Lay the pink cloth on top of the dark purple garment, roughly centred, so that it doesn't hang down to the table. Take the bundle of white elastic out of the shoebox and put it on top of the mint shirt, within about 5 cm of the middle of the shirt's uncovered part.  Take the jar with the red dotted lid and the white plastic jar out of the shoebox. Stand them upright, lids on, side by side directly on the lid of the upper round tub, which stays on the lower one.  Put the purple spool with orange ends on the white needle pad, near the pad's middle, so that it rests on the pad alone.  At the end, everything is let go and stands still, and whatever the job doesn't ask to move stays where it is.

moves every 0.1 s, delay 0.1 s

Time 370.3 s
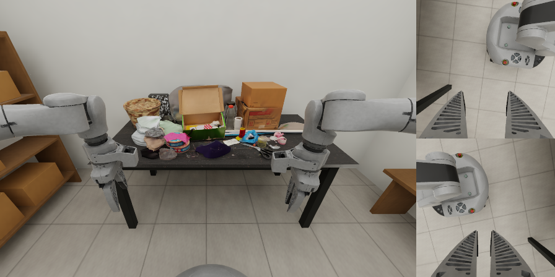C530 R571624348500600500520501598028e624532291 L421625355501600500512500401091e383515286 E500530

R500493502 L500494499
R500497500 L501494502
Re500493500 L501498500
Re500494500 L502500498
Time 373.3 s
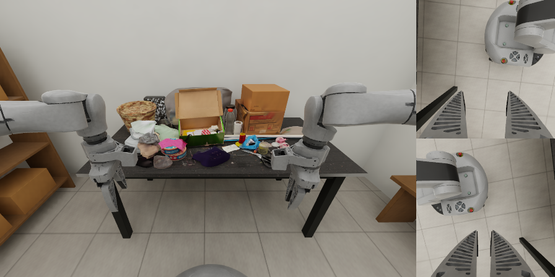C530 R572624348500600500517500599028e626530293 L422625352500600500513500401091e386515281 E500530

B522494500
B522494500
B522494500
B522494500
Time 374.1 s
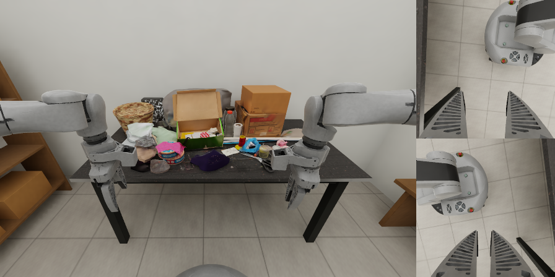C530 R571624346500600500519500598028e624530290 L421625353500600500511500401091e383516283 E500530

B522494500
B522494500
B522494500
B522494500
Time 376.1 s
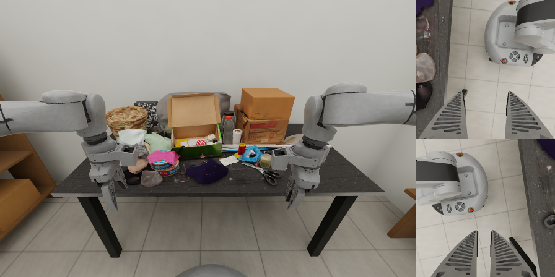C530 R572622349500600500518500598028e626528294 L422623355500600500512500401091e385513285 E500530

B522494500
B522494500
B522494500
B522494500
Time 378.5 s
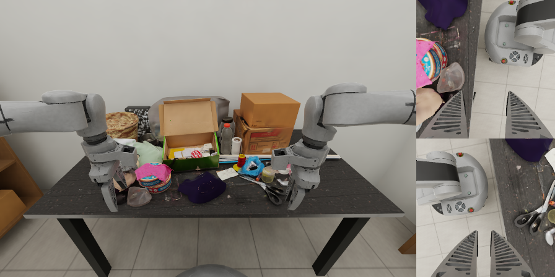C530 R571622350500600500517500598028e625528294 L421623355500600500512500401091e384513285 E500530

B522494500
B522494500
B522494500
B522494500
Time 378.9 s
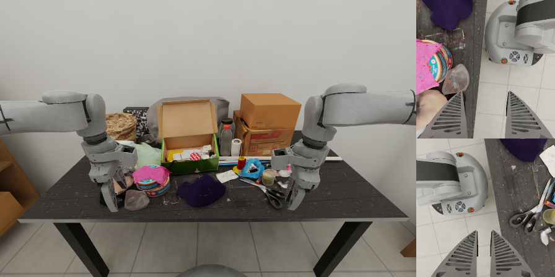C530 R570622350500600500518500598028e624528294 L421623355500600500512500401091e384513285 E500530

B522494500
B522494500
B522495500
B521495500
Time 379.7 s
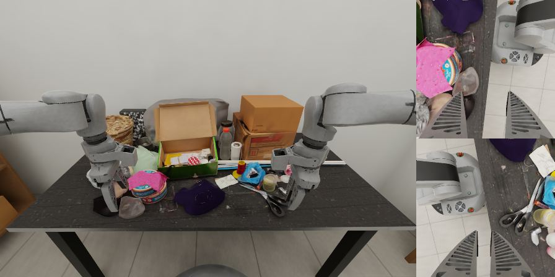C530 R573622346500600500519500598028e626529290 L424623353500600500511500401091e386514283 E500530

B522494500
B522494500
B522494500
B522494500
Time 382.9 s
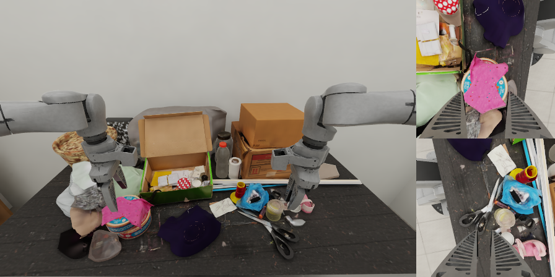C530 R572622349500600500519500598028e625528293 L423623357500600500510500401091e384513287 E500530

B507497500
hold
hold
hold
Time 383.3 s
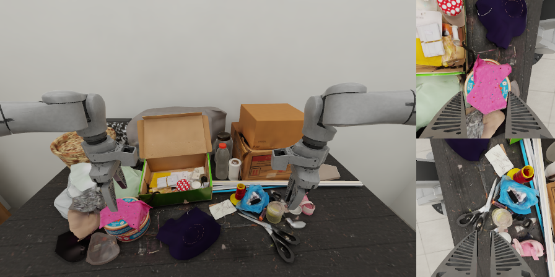C530 R572623348500600500519500598028e626529292 L423624355500600500511500401091e385514286 E500530

hold
L492504509499498500460
L484508517499495500460
L478516525499492500464
L474521531500490500489e512498523
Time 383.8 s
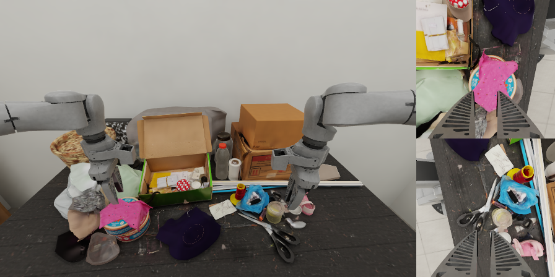C530 R572623348500600500519500598028e626529292 L417627361500600499517499402041e387514289 E500530

L482524521500494500495e511497519
L492516516
L499510506
L500506499
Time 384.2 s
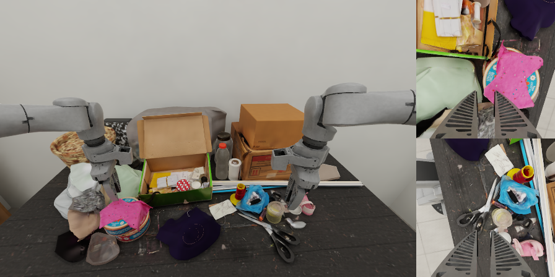C530 R572623348500600500519500598028e626529292 L412634367500600500523500403035e390514294 E500530

L501502499
hold
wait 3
L500502500
L500504500
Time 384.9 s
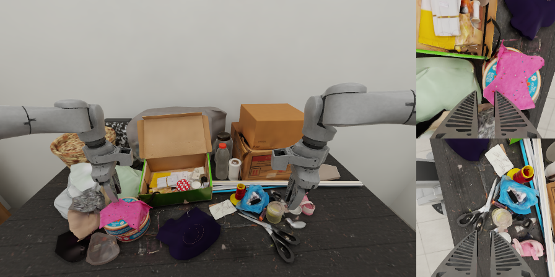C530 R572623348500600500519500598028e626529292 L412635367500600499522499403035e390515295 E500530

L500504500
L500504500
L500505500e504493504
L501505499e504492505
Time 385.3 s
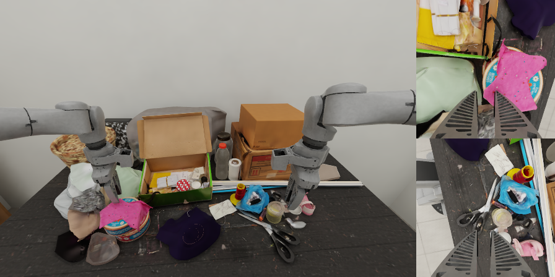C530 R572623348500600500519500598028e626529292 L412638366501600499522499403035e390515295 E500530

L500500500
L500500500
L498505497
L498500500
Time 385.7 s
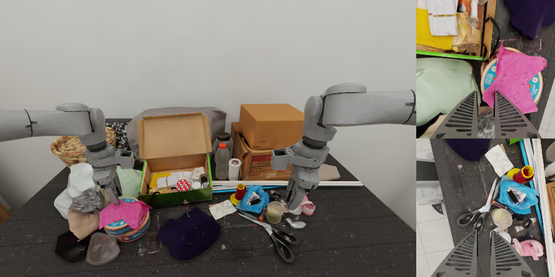C530 R572623348500600500519500598028e626529292 L413638366501600499522499402035e390515295 E500530

L498498500
L498497501
L498497501
L498497502
L498497502500499500472
L498497502500499500472
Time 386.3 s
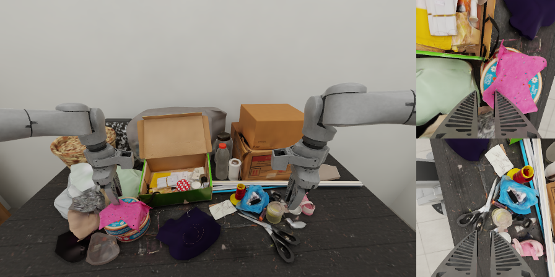C530 R572623348500600500519500598028e626529292 L413638366501600499523498403018e390515295 E500530

L499498502500500501489
L500498501
L499498502
hold
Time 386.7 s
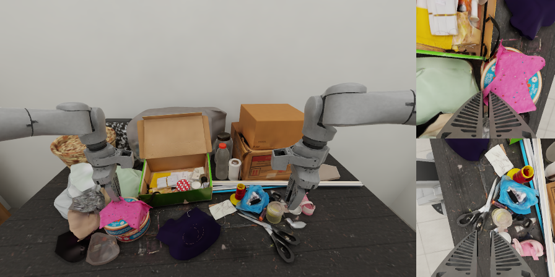C530 R572623348500600500519500598028e626529292 L413637366501600499523498403010e390515295 E500530

hold
hold
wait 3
L506489497
L512478494
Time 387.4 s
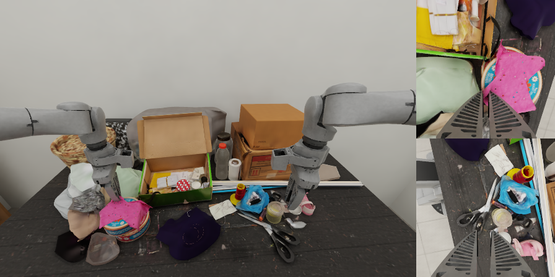C530 R572623348500600500519500598028e626529292 L413636366500600498523498403010e390514295 E500530

L522462491
L529451489
L538448487e504470495
L544450485e508467499
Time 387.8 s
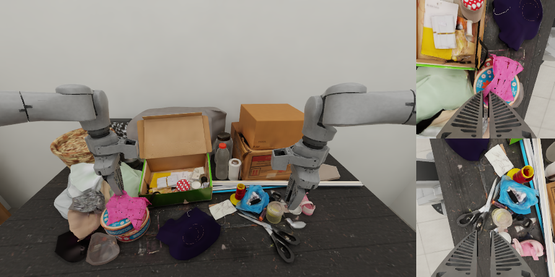C530 R572623348500600500519500598028e626529292 L422622361500600497523497403010e390509293 E500530

L553454486502499500500
L557464481501498500500
L560478476500498500500
L562487475500498500500
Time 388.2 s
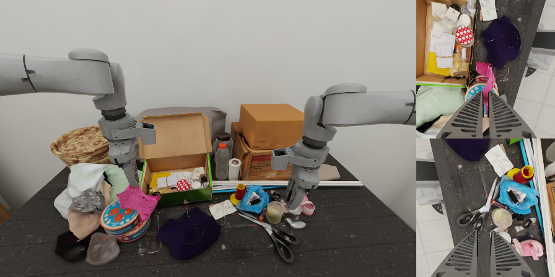C530 R572623348500600500519500598028e626529292 L444604355501600500526500403010e395498296 E500530

L562496472499497501500
L570487477502496501500e563438518
L583483473502495502500e573441520
L593483466502494502500e586441518
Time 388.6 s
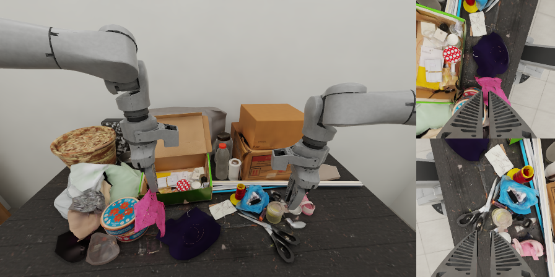C530 R572623348500600500519500598028e626529292 L464603347503600498528497404010e409487303 E500530

L594502468502494502500e595449519
L593520471502493503500e601461521
L566545488503493503500e583488526
L536567505503494503500e559515531
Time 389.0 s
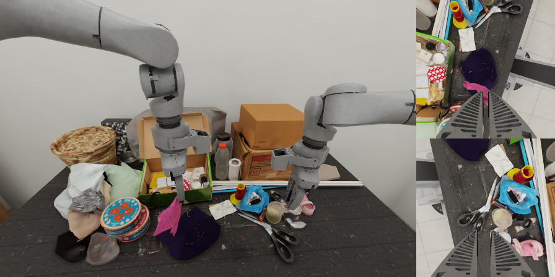C530 R572623348500600500519500598028e626529292 L484607340503600498531497405010e425479308 E500530

L506566518e525532528
L491557518
L487548519
L485544520
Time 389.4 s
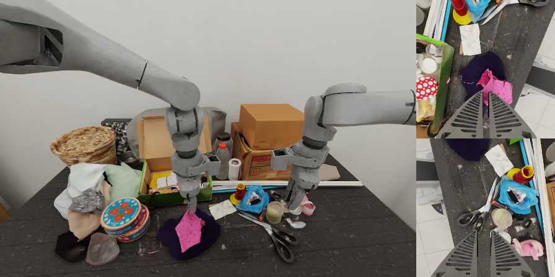C530 R572623348500600500519500598028e626529292 L486632349500600501533501406010e437489318 E500530

L484540523
L483537525
L487530521
L491523515
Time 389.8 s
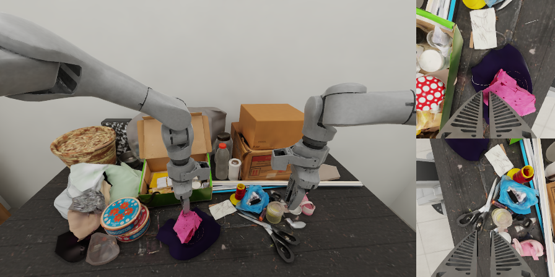C530 R572623348500600500519500598028e626529292 L480645358500600501534501406010e437498322 E500530

L496513506
L499506500
L500503498
L500503499
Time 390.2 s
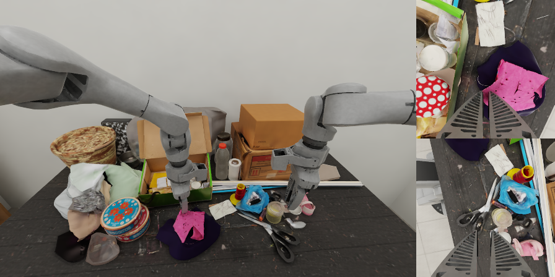C530 R572623348500600500519500598028e626529292 L478649361500600500534500406010e438502324 E500530

L500502499
hold
hold
hold
L500501499500500500520
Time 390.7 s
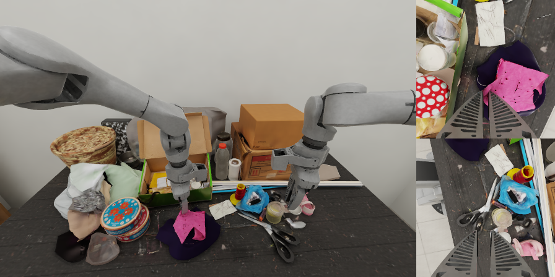C530 R572623348500600500519500598028e626529292 L478649361501600500534500406010e438502324 E500530

L500500499500500500520
L500500500500500500513
hold
hold
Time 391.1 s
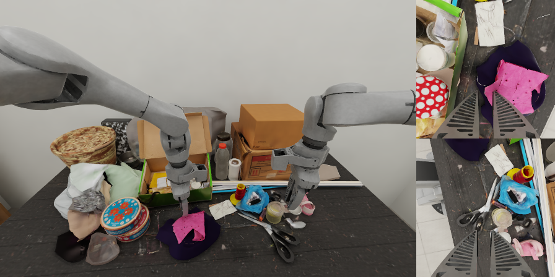C530 R572623348500600500519500598028e626529292 L478649361501600500534500406028e438502324 E500530

hold
hold
L500488500
L500477500
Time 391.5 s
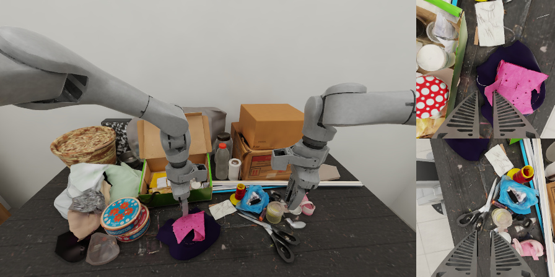C530 R572623348500600500519500598028e626529292 L478649361501600500534500406028e438501323 E500530

L500458500
L500445500
L492443514501500500540
L484446525502501500540
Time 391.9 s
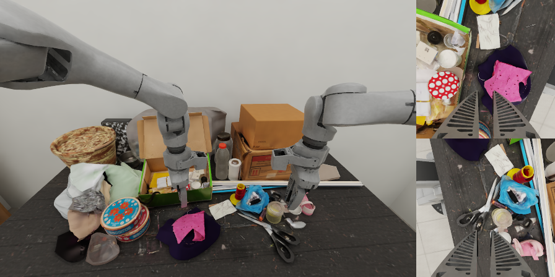C530 R572623348500600500519500598028e626529292 L478630362501600499534499406046e436491319 E500530

L473467543505501500540
L467486553506500500524
L466497554505500500513
L467500554505501500500e495516507
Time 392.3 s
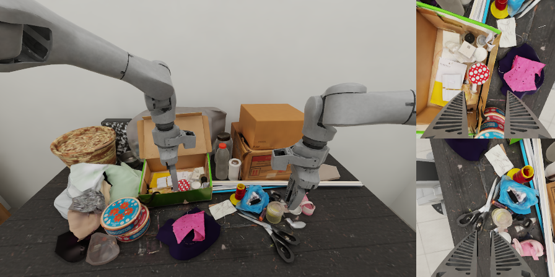C530 R572623348500600500519500598028e626529292 L465621381500600506533506406087e434488317 E500530

L469511552505501500500e496525511
L470521547504500499500
L480536532
L491547519
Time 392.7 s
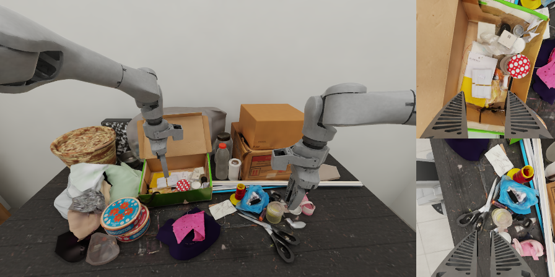C530 R572623348500600500519500598028e626529292 L453628401501599513532512406087e434497321 E500530

L498543507
L500532502
L501516501
L501505501
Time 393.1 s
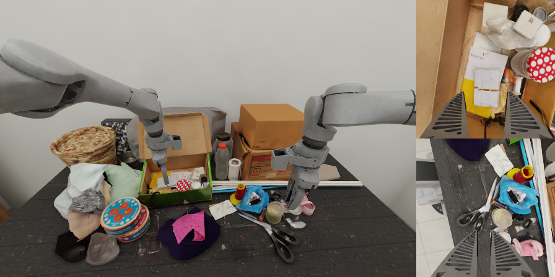C530 R572623348500600500519500598028e626529292 L452641402501599512532511406087e437507325 E500530

L501500502
hold
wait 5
L502507500
L504513500500501500500
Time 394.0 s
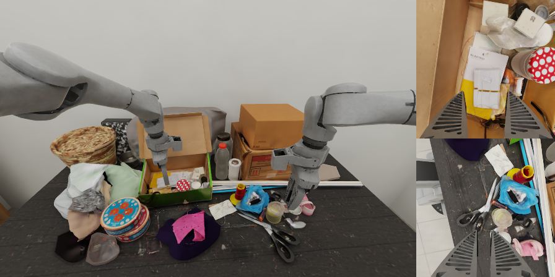C530 R572623348500600500519500598028e626529292 L452642403501599512531511406087e438508325 E500530

L504516499
L502515500
L501514501
L500513501
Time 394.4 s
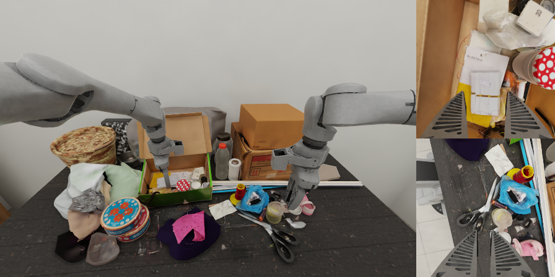C530 R572623348500600500519500598028e626529292 L453647403501599512531511405087e439511326 E500530

L500508500
L500503500
L500500501500500500470
L500500501500500500470
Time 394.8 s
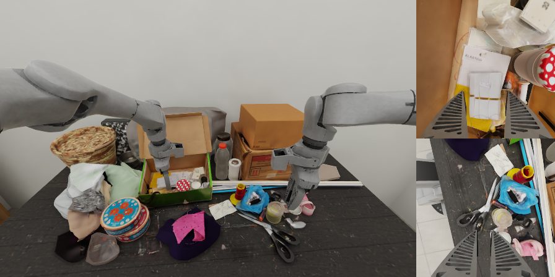C530 R572623348500600500519500598028e626529292 L453650403501599512531511405071e440514326 E500530

L501500500500500500486
L501500499500500500494
L500500499500500500495
L499500500500500500495
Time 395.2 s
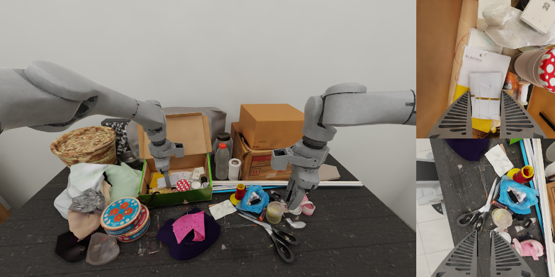C530 R572623348500600500519500598028e626529292 L454650403501599512530511405063e440513326 E500530

L499500500500500500505
hold
L500488500
L500476499
L499457499
L499445498
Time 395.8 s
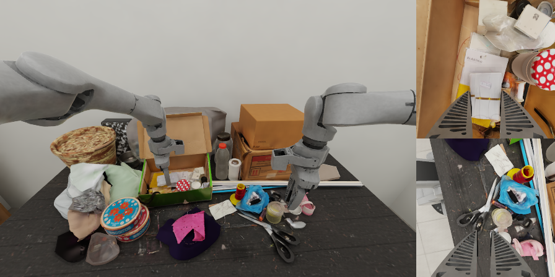C530 R572623348500600500519500598028e626529292 L454641403501599512530511405062e438507325 E500530

L494438499
L488437499
L465455500501505503500e474475484
L444474502502512506500e466487484
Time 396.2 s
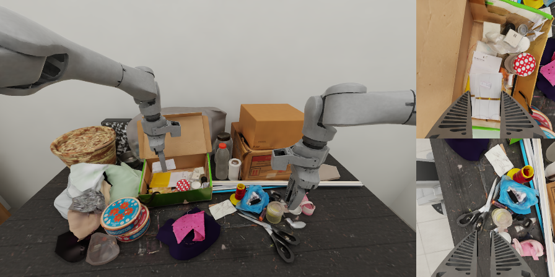C530 R572623348500600500519500598028e626529292 L447619402499599512526512404062e432495319 E500530

L438492498501512504500
L437497498501512503500
L438499498501512504500
L439500499501512504500
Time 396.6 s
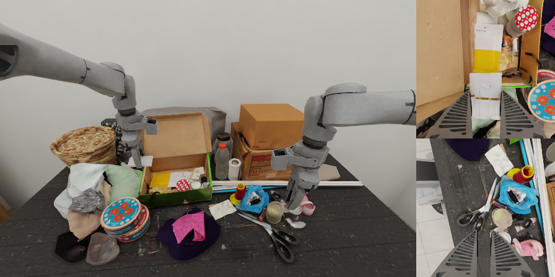C530 R572623348500600500519500598028e626529292 L421617401494599514507515401062e420494314 E500530

L454514500501508502500
L467528501500504501500
L478541500
L484547500e495533509
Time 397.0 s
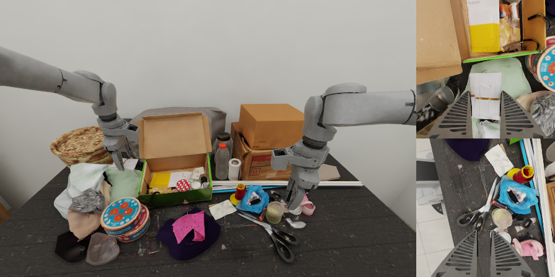C530 R572623348500600500519500598028e626529292 L406626403493598516499516401062e415499314 E500530

L490540499e496529507
L490535494
L495518497
L500506499
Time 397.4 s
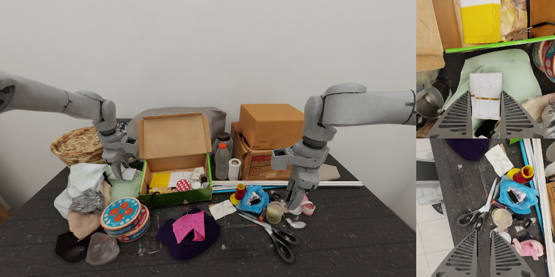C530 R572623348500600500519500598028e626529292 L403637402492599515499515401062e414507316 E500530

hold
hold
L500503501
L500505501
L500506500
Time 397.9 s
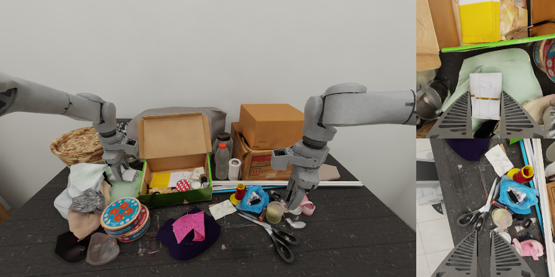C530 R572623348500600500519500598028e626529292 L403638402492599515499515401062e414509317 E500530

L501506500
L501506501
L501506501
L501507500
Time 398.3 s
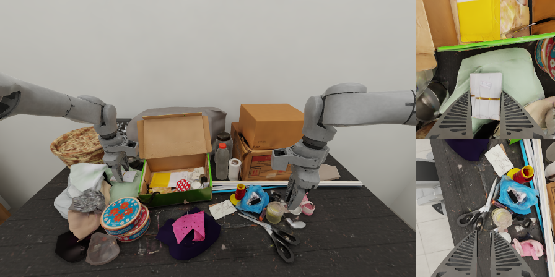C530 R572623348500600500519500598028e626529292 L402641403492599515499515401062e415510317 E500530

L500500500
L500500500
L500500500
L500499499
L499499498
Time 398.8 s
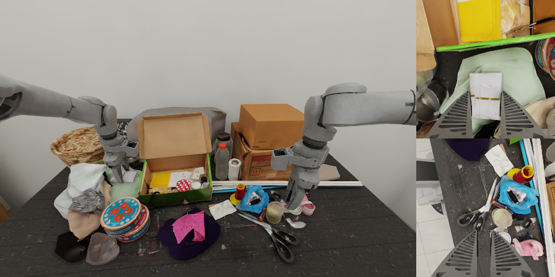C530 R572622348500600500519500598028e626529292 L403640403492599515499515401062e415510317 E500530

L499499498
L498500499
L498500500500500501516
L498501500500500501516
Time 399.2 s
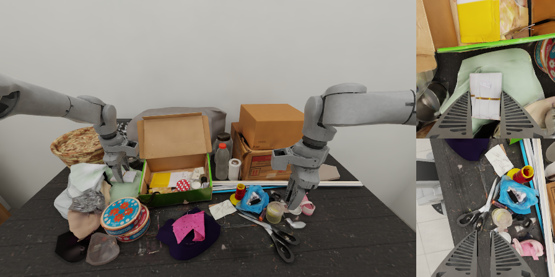C530 R572622348500600500519500598028e626529292 L403640403493599515499515401065e415510317 E500530

L498501500500500500511
hold
hold
hold
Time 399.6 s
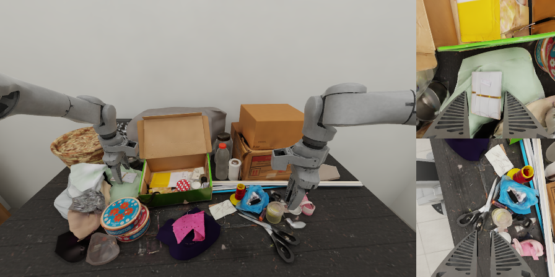C530 R572622348500600500519500598028e626529292 L402640403492599515499515401077e414508316 E500530

hold
L501488498
L501475497
L506454496
L510441494
L521453495502489498500
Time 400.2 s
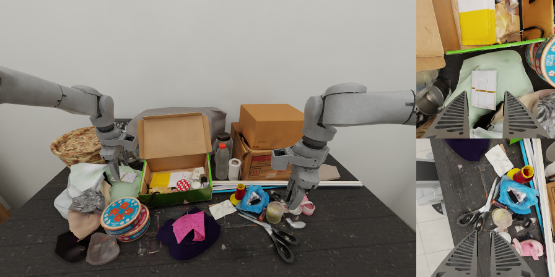C530 R572622348500600500519500598028e626529292 L404629400492599514498514401077e412502313 E500530

L530471494503479496500
L540488489503475494500e496492494
L544496488503474494500e497500498
L543505482501472494500
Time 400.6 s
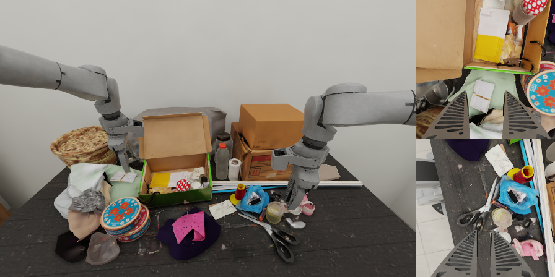C530 R572622348500600500519500598028e626529292 L420617397495598518532518407077e410495309 E500530

L542507480500473494500
L542507480500474495500
L541508479500473495500
L540511476499473495500
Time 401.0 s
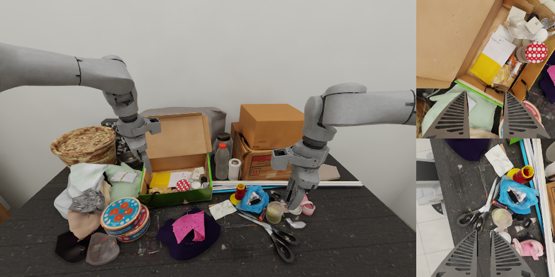C530 R572622348500600500519500598028e626529292 L437617394498598520563517424077e410498311 E500530

L541511475499472494500
L550507476500469493500
L559502477501464492500e516487506
L563499478501459492500e518482506
